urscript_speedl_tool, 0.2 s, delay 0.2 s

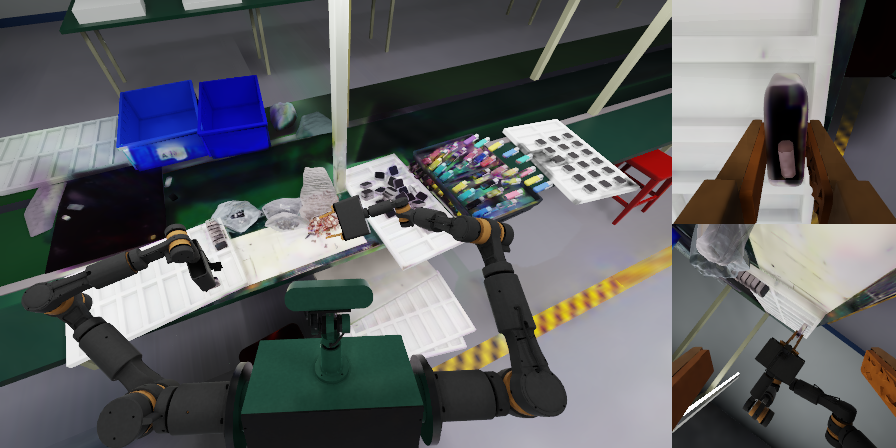R -40 860 661, -93 36 -10, 31 59 -74, 69. L -429 918 476, -1 100 1, 49 1 -87, 15. Camera 1001, 0 79 62, 100 0 0

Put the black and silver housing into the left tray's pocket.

speedl(in_tool([0.004, 0.004, -0.021, -0.09, 0.14, 0.02]), a=5) # right
rq_move(53) # right
speedl(in_tool([0.000, 0.000, 0.018, 0.00, 0.00, 0.00]), a=5) # left
rq_move(255) # left
